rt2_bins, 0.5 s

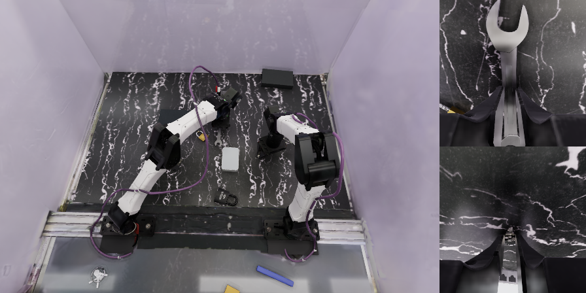R 305 -211 14, -1 0 -100, -94 -35 1, 14. L 439 -29 22, 43 3 -90, -4 -100 -5, 15. Camera -130 -46 929, 46 1 -89, 2 -100 0

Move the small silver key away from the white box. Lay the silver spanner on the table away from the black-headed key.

0 131 121 124 128 128 127 255 128 128 122 127 128 127 255
